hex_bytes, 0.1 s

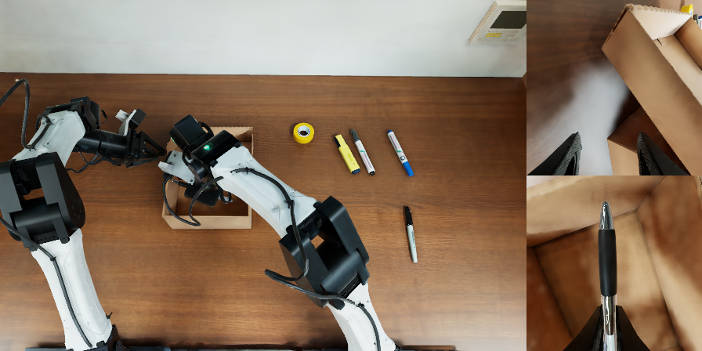R -133 755 318, -27 95 13, 34 -3 94, 9. L -257 786 426, 79 61 10, 62 -78 -9, 40. Camera 835, 1 90 43, 100 -1 0

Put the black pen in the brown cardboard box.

7F77FF8228027F3810FFF80080080080080080092F
